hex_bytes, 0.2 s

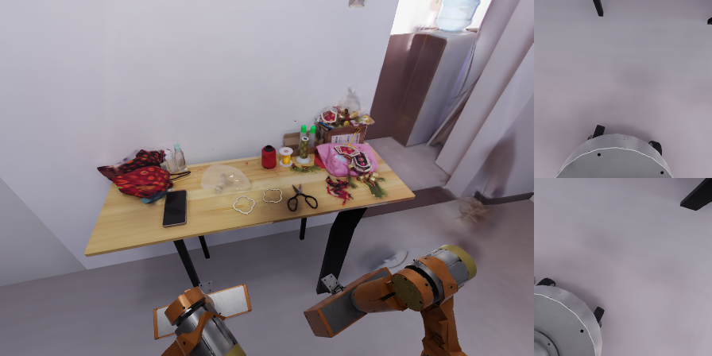R 125 576 233, -17 94 31, 88 0 47, 84. L -126 579 221, -8 94 33, 96 -1 27, 84. Base. Camera 720, -1 66 75, 100 2 0

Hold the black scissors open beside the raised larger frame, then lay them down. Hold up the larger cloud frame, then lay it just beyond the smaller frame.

800800800800800800017800800800800800800012880800800
